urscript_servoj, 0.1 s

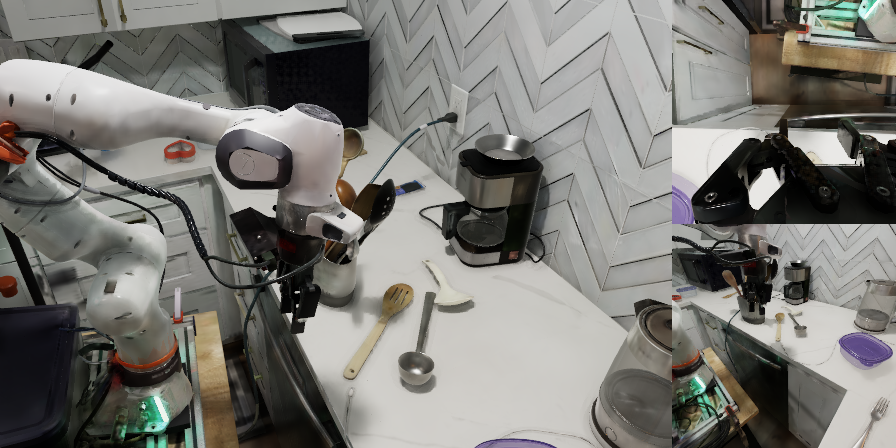R joints -11 -39 -14 -142 -19 97 -25, 263 -202 201, -20 -13 -97, -12 99 -10, 51. Camera 161 -874 835, 21 80 -55, 96 -26 -1
servoj([-0.2006, -0.6877, -0.2412, -2.4735, -0.3354, 1.6844, -0.4416])
rq_move(101)

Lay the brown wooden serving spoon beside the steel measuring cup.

servoj([-0.1772, -0.8898, -0.2460, -2.4173, -0.2182, 1.6145, -0.5112])
rq_move(127)
